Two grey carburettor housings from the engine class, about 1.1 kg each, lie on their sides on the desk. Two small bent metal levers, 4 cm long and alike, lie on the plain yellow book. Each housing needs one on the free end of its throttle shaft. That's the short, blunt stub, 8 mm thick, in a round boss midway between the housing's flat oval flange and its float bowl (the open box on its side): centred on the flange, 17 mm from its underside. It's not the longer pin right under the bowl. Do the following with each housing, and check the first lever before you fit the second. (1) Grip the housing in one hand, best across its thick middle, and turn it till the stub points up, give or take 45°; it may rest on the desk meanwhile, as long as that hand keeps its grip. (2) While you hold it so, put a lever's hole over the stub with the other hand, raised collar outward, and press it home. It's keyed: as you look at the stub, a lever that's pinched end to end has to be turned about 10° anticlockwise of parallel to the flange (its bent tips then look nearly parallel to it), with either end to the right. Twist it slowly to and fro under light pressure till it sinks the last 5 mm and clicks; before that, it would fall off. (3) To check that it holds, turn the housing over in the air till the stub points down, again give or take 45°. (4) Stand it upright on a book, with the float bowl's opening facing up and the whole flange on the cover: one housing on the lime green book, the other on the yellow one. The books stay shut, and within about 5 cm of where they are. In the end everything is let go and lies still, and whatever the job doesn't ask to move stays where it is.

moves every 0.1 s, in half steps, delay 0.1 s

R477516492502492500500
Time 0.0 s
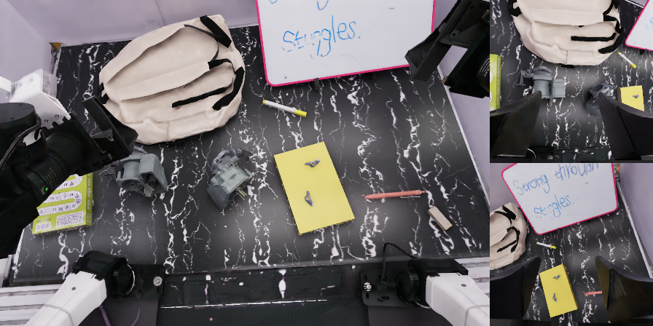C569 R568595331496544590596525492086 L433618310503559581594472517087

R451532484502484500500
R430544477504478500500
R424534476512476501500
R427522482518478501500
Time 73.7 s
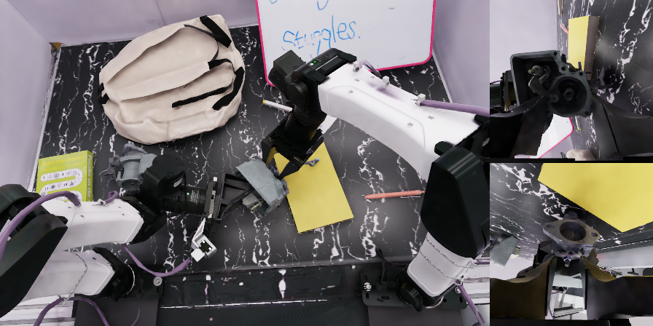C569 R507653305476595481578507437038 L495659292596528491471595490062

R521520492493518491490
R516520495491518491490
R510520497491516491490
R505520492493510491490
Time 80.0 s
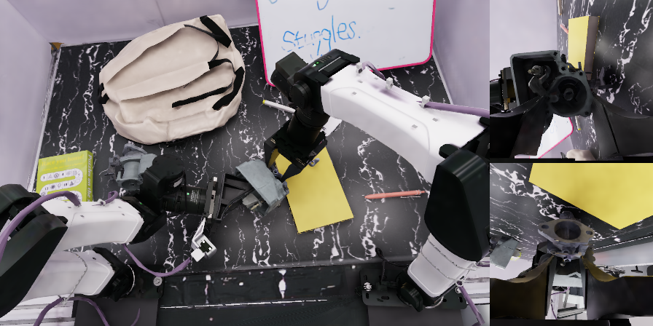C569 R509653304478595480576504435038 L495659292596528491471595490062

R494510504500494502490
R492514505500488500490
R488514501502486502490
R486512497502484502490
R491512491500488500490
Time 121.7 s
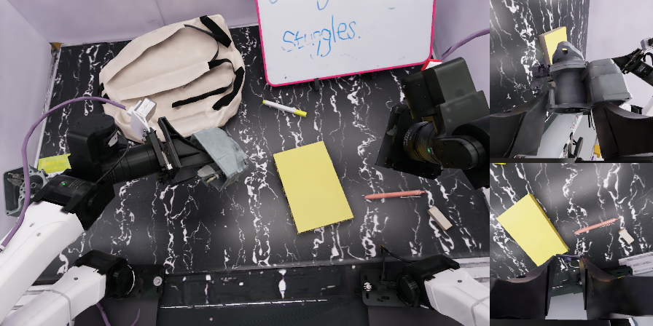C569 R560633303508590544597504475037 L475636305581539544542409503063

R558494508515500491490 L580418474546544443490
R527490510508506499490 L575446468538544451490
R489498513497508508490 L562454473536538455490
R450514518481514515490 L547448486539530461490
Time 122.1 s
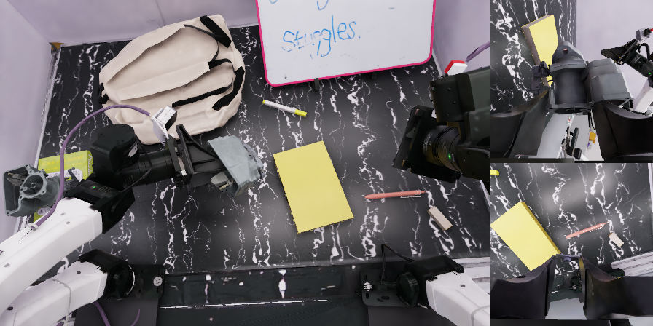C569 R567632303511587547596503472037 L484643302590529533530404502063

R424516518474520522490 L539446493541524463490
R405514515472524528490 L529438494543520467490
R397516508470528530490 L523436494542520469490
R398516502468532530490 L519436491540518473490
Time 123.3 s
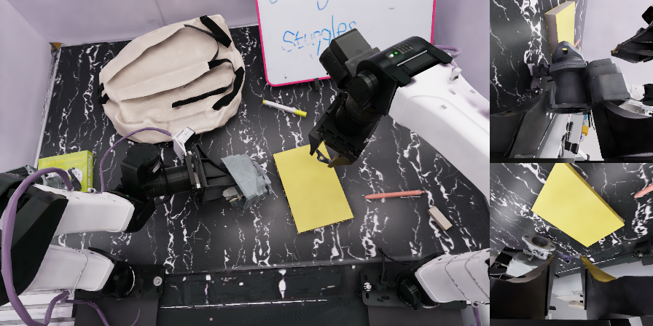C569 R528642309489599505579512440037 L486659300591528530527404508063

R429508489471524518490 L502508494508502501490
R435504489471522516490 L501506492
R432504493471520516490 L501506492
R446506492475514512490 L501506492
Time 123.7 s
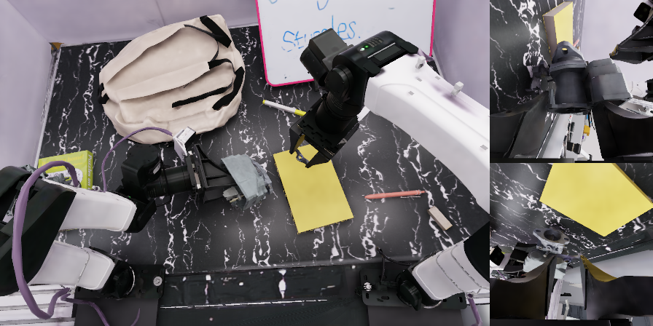C569 R519643310482598497572511432037 L486659300592526530526404506063

R455506487477512508490 L501504492504504502490
R459502487479512508490 L503504492
R457500489481512509490 L503504492
R461504489481510509490 L503502492
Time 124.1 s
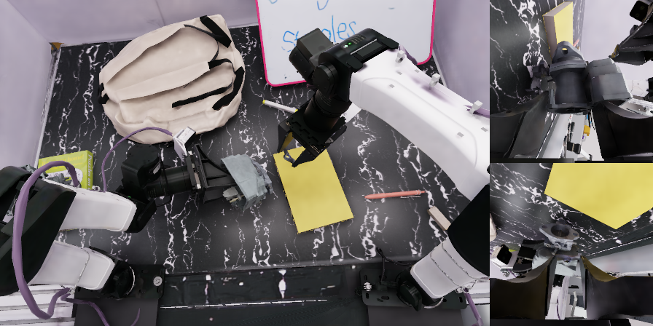C569 R514644310478597492569509428037 L486659300592526530526404506063

R465504489481510507490 L503502492
R467504491483508507490 L501502492
R465502491483508507490 L500502494
R465504491483508507490 L500500494
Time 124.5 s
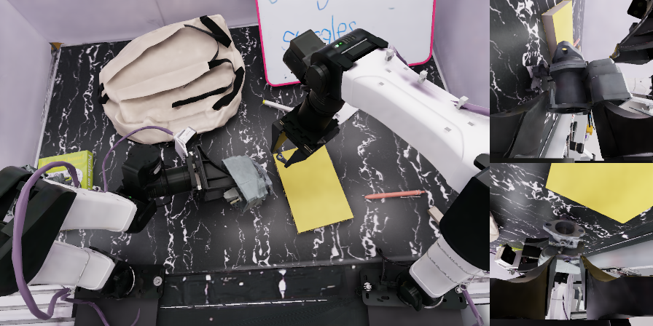C569 R511644310476596488566507425037 L486659300592526530526404503063

R471502492486506505490 L500500494
R477502492488504505490 L500500494
R483500491490504503490 L500500494
R485500491490502503490 L498500496
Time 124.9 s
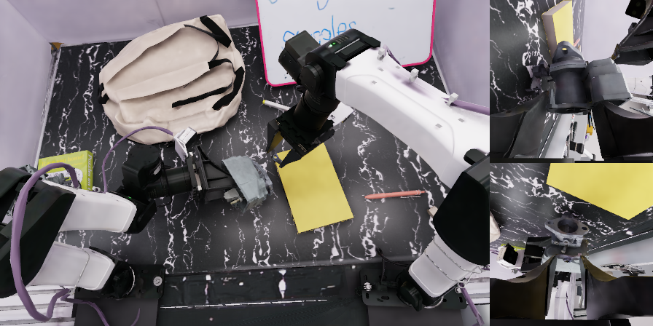C569 R509645310475596486565506424037 L486659299592526530527404503063

R487500491492502503490
R487500491492502503490
R489502491492502501490
R490500493494502502490
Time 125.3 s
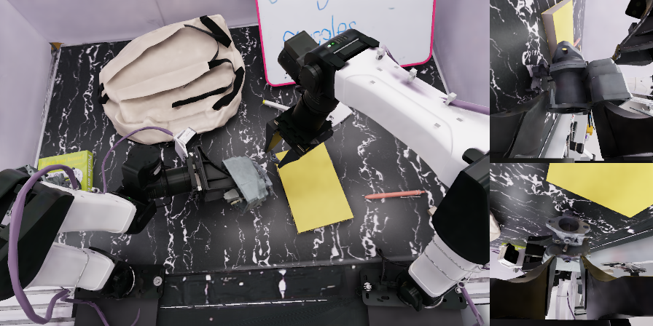C569 R508645309474595485564506424037 L486659299592527530527404503063

R496500496
hold
hold
hold
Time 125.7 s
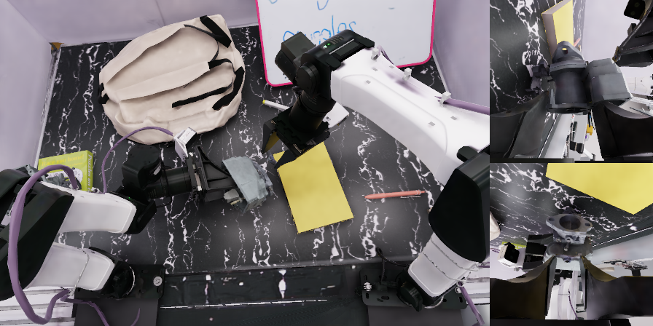C569 R507645309473595483564505423037 L486659299592527530527404504063

hold
L500502496
L502502496
L502500496
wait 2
R493510491500496498490
R483518485500492498490
R481518485502492498490
R481528487500494498490
R486534493
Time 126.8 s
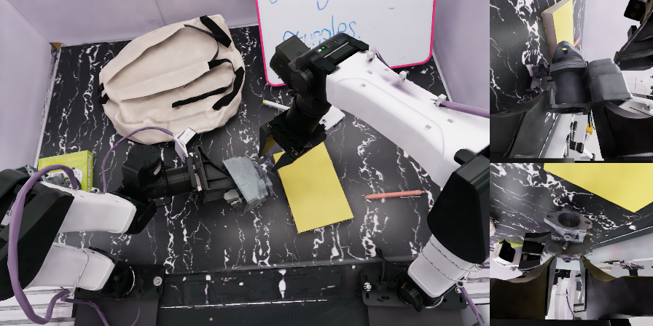C569 R505645306473595482566504425037 L486659299592527529527404504063

R490538499
R490532501
R488532501
R488532503
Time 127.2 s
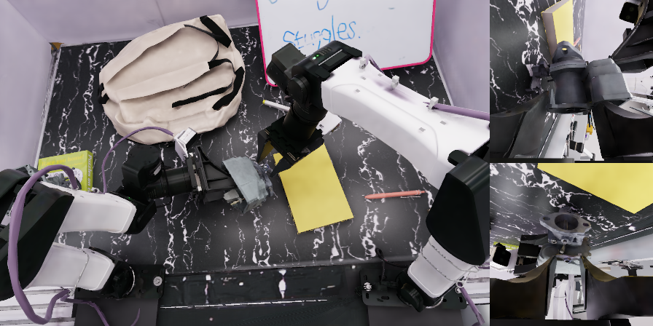C569 R504648305474595482566504425037 L486659299592527529527404504063

R486536501
R486538501
R488534501
R490528503
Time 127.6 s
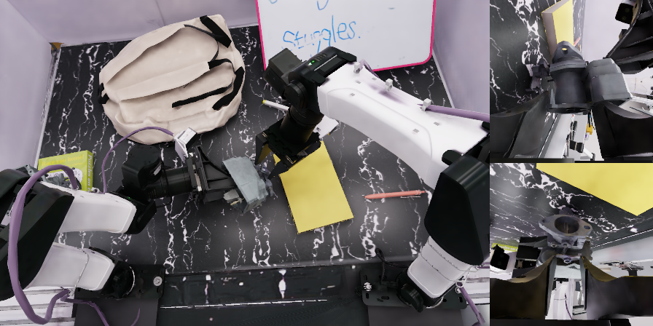C569 R503650305474595481566504425037 L486659299592527529527404504063

R494522506
R496520506
R496520504
R496520504
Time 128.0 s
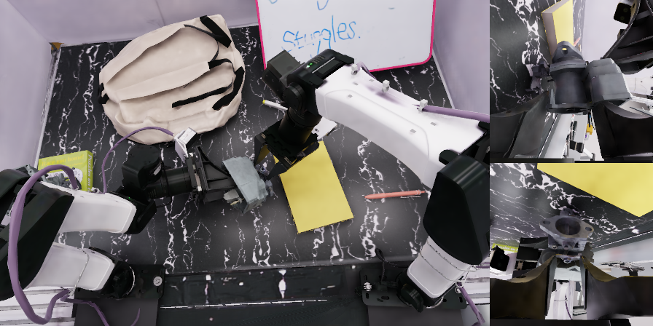C569 R503651305473595482566504425037 L486659299592527529527404504063

R496518502
R498512502
R500504502
hold
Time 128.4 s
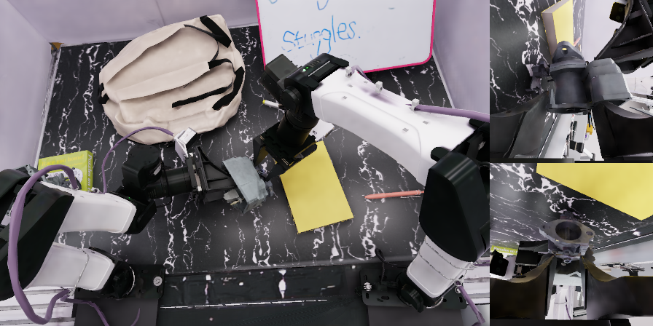C569 R502653305474595482566504425037 L486659299592527529527404504063

hold
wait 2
R500500500502502498490
R500502500504502496490
R498502500
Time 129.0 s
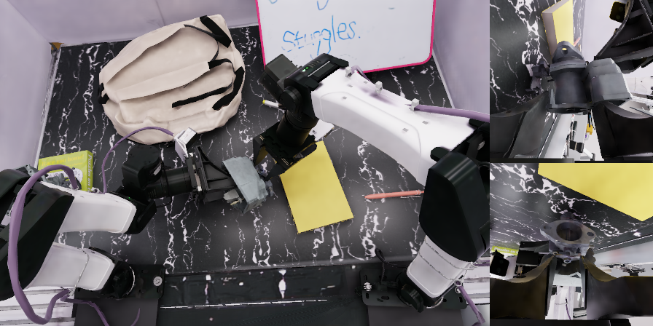C569 R502653305474595482566504425037 L486659299592527529527404504063

R498502500
hold
R500502500
R500504500
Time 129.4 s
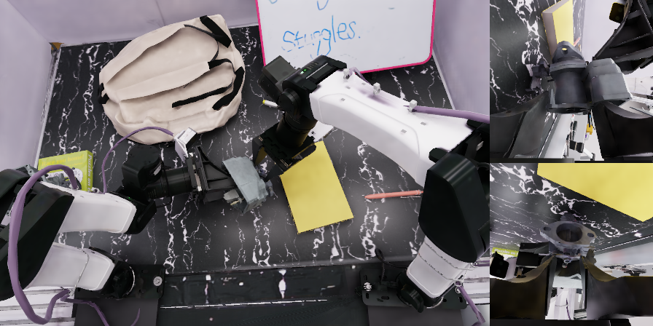C569 R502654305475595483566504425037 L486659299592527529527404504063

R500504500
R500504500
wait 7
R500506498502494500490
R500510496504488498490
R502514496504486498490
R502520494502484496490
R507526492500488494490
R509534491499492490490
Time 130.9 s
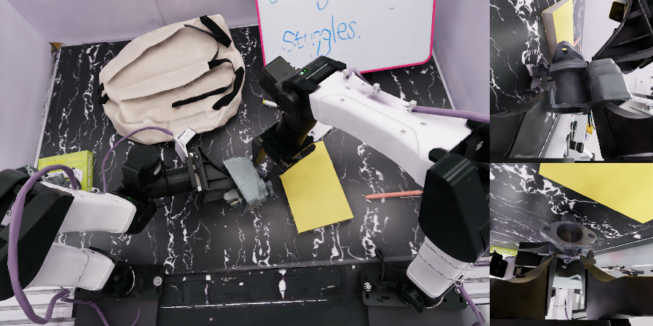C569 R502654305474595483568505427037 L486659299592527529527404504063

R513542487495500486490
R517550483493504481490
R522560478490508477490
R526564476488510473490
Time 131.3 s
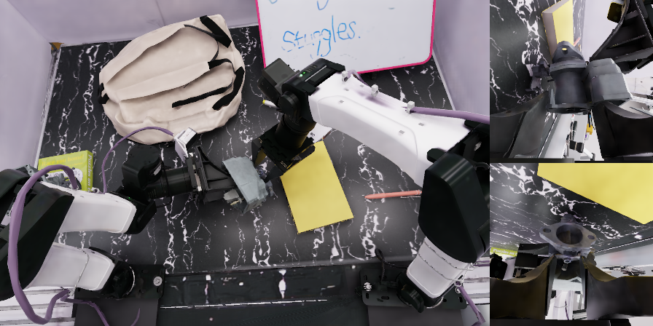C569 R501655305474595483566505425037 L486659299592527529527404504063

R532572472486510469490
R537578469484510467490
R539582467485510465490
R539588467483508463490
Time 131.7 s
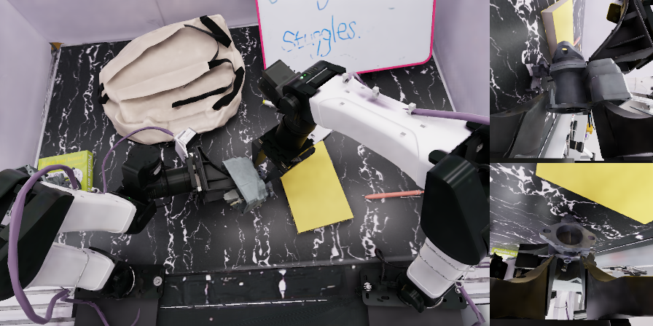C569 R502655304474595484566505425037 L486659299592527529527404503063

R539590467483506463490
R543594467483504461490
R545600463483502459490
R545602463483502459490
R545602463483496459490
R545604465485492461490
R545602465485492461490
R545598465487492461490
R545598465487492461490
R545598465487492461490
R545598465487492461490
R545598465487492461490
R545598465487492461490
R545598465487492461490
R534574475490494469490
R523548484494496479490
R513524493497498488490
R504510498498500494490
R506510498498498494514
R506510496498498494512
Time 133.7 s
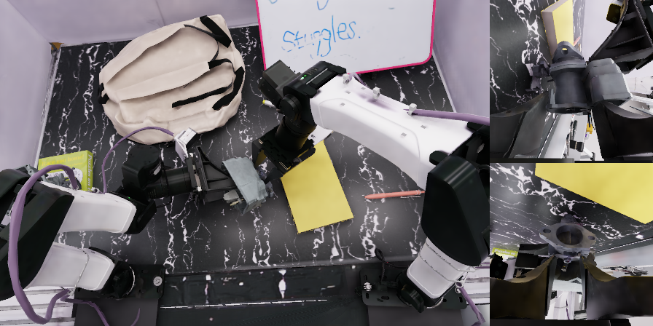C569 R502655304474595484565505424037 L486659299592527529527404503063

R506512496498498494512
R504508496
R504504496
R504502498
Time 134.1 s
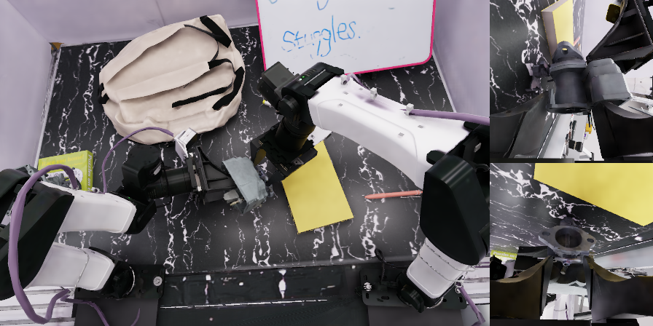C569 R502656304476596484566504425048 L486659299592527529527404504063

R512474505
R519446512
R535424517504498500500
R549414520510494499500
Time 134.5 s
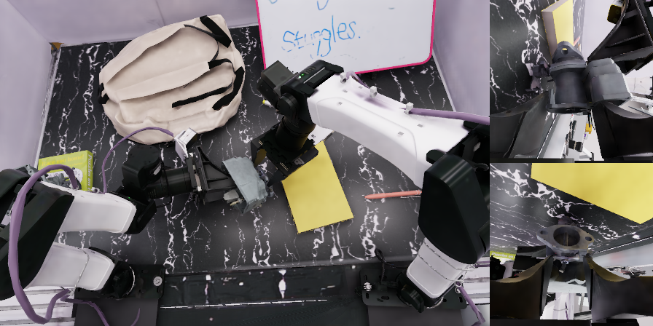C569 R502653305477596483566503425048 L486659299592527529527404504063

R567432513514492495500 L502470506512502495490
R574438506519490493500 L505440508521504490490
R572444502522488496500 L509410513531506484490
R558456498518488495500 L509408513531506484490
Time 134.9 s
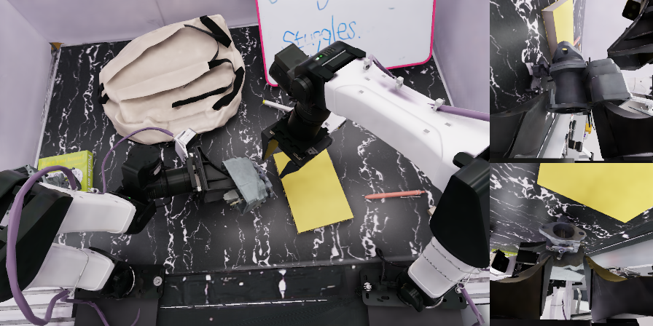C569 R510646307480597488569505427048 L486659298592528528527404506063

R560470497517488493505 L513380519539508483490
R562476497517488491505 L514352525548510482490
R552480498515492493500 L516356529550510482490
R556474500516492495500 L519336536556512480490
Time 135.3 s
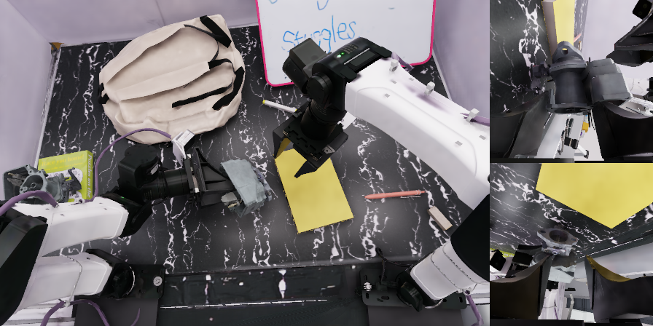C569 R517645306484599493572507431053 L486654297592530527529404507063

R540476501514494497500 L518360531552510480490
R538480501512494497500 L516374523548510482490
R556476500517490493500 L517380517546516496490
R578472500523486490500 L519378519545520511490
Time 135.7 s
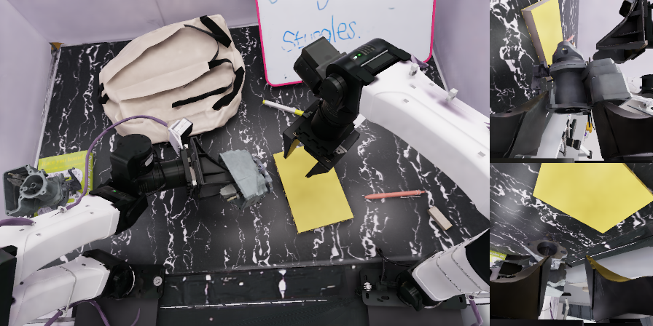C569 R521643306486599497574508434053 L486649298592530527530405504063

R600464500531484486500 L520376524548524522490
R608460500535482485500 L516382525548522526490
R608462498535480483500 L510404521544520529490
R610468498534478481500 L505424512535520535490
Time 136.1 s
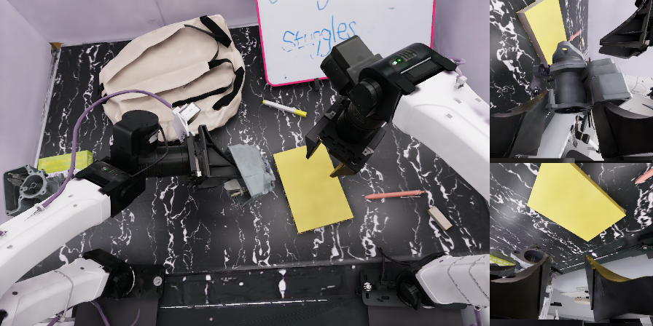C569 R535639305492599510579513440053 L488641300587545521547412493063

R610472498534478479500 L503434512531520537490
R608472500534478477500 L505434516529520536490
R606470502536478477500 L504438522529518536490
R604468506538478477500 L502444522529518536490
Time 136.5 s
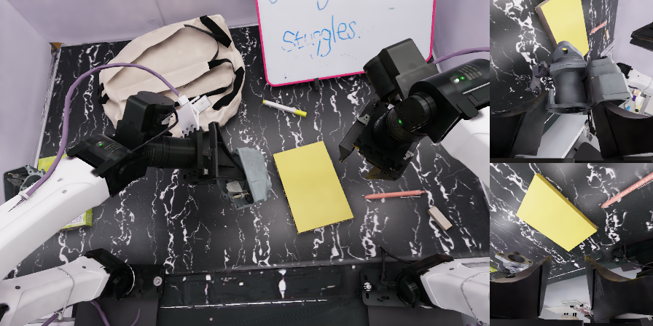C569 R550636302499598522584513448053 L487642299573567516569428487063

R606470510540478475500 L498446522529518536490
R603468512540478473500 L496450522529518536490
R601466514540476473500 L494452524529518538490
R599466516540476471500 L490454523529518538490
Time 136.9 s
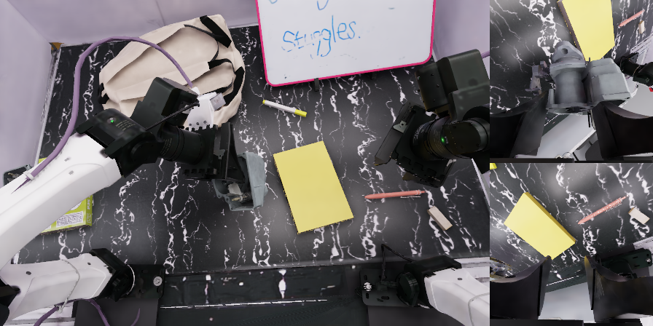C569 R565633301506593536589511456053 L485643299553584513584450479063

R591468517538478473500 L486454525529518540490
R583468516536480473500 L482456527529516540490
R569468519534482475500 L478458526531516542490
R561470521532482476500 L474458526533516545490
